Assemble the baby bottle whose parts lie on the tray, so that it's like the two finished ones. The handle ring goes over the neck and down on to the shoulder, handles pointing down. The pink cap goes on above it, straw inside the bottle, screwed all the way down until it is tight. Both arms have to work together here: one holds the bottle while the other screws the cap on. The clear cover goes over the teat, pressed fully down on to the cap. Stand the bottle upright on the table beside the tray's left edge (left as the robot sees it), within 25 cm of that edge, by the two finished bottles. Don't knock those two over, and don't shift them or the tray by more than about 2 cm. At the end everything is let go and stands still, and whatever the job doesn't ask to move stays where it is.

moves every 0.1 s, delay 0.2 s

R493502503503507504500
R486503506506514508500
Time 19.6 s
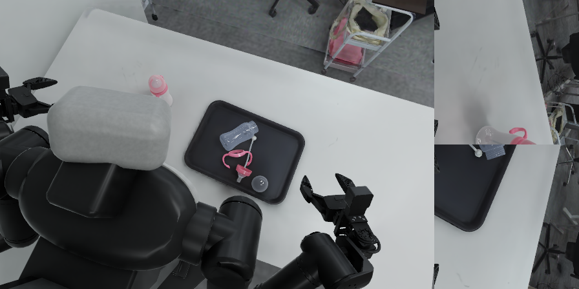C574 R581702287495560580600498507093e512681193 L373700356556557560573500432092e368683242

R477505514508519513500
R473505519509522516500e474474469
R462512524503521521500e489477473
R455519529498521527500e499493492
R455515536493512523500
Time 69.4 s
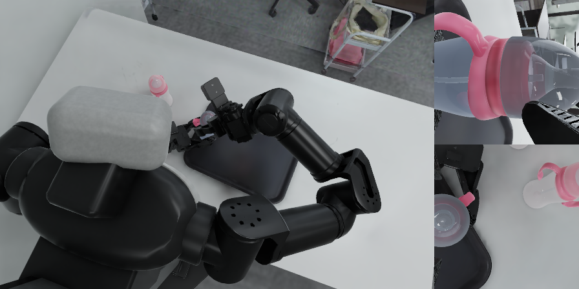C574 R493706330466586538581506559085e575649257 L499735335586529541543500410056e373692262

R543471475 L500488500
R553481470 L500475500
R556490469e511439420 L489470507508491500490
R552492470 L481467515517483500490
R539496476 L464482520509474495490
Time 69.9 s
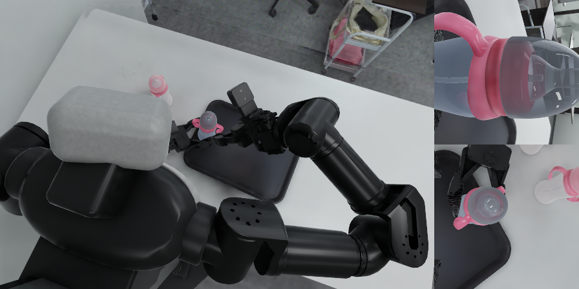C574 R513693318465585539581506559086e581631237 L496731337583530547548505412056e373691259

R527499482 L453488530502466487490
R511501490e492474484 L452496534495467489490
R504501496e496487494 L462496530491472492490e515499483
R500501498 L479494522495483495490e507503500
L495497512499493498490
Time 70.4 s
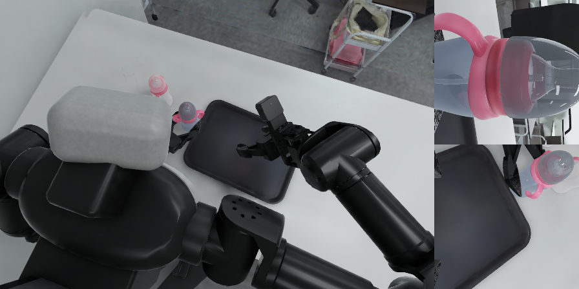C574 R525692311466586539581505559086e579610217 L474730349551525583585501448056e375688247

L501505505
L502507504e498504514
L502508504e495505517
L502506504
L502501503
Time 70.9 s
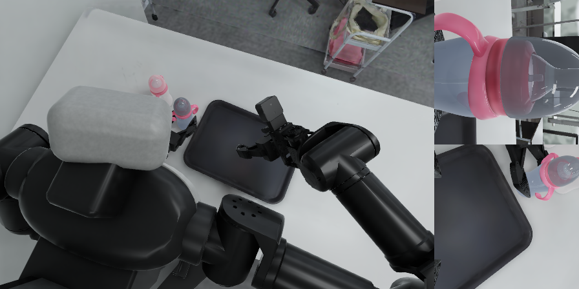C574 R525692311466586539581505558086e579609217 L473736351546527585588500453056e376689249

hold
hold
hold
hold
L500500500499500499536
L500500500499500499536
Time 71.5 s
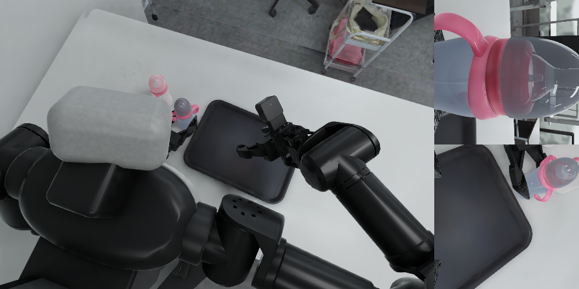C574 R525692311466586539581505558086e579609217 L473736352546525585588500453056e376690251

L500499500499500499533
L501493503501500499516e496501506
L495490493e489496502
L491489482
L485490470
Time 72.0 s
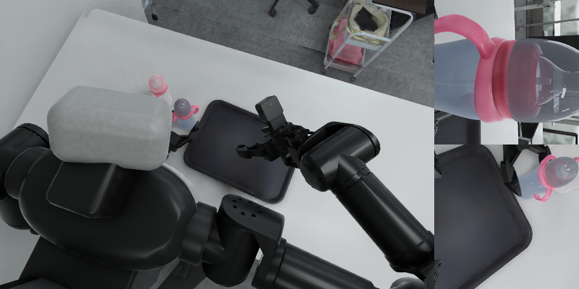C574 R525692311466586539581505558086e579609217 L472736351546526585588500453092e373689250

L482489465
L484490470
L488493476
L494495488
L499498496
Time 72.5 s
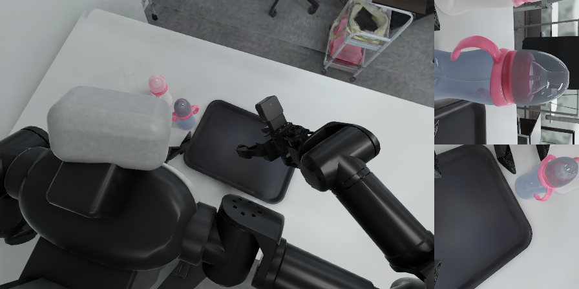C574 R525692311466586539581505558086e579609217 L465732337546526585588500452091e365683245

L500497501
L500497501
L500498501
hold
hold
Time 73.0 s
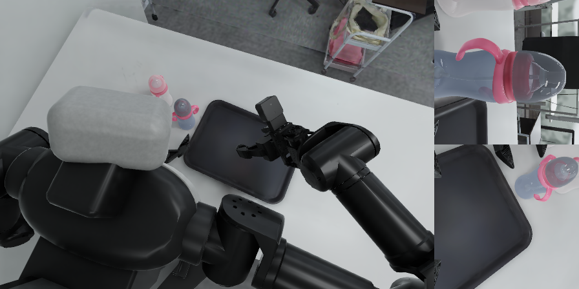C574 R525692311466586539581505558086e579609217 L465731336546526585588499452091e364682244

hold
hold
hold
hold
hold
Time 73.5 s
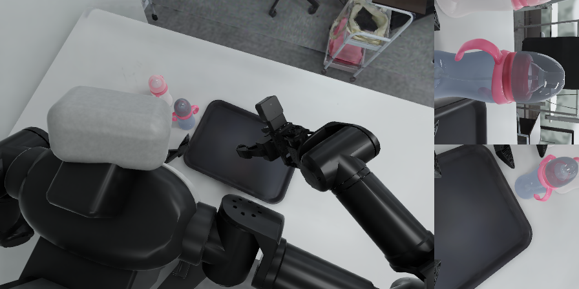C574 R525692311466586539581505558086e579609217 L464731336546526585588499452091e364682244

hold
hold
hold
hold
hold
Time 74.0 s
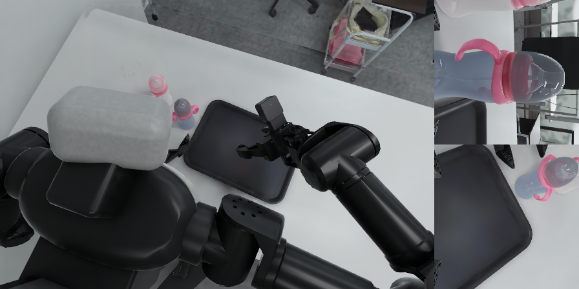C574 R525692311466586539581505558086e579609217 L465731336546526585588499452091e364682244

hold
hold
hold
hold
hold
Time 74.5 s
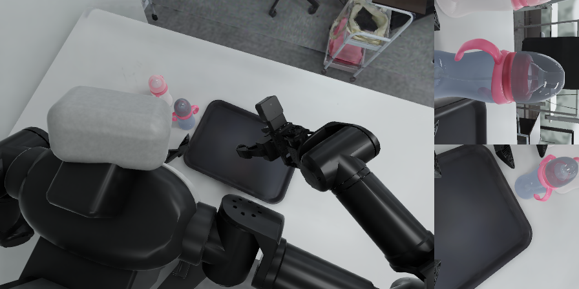C574 R525692311466586539581505558086e579609217 L465731336546526585588499452091e364682244

done
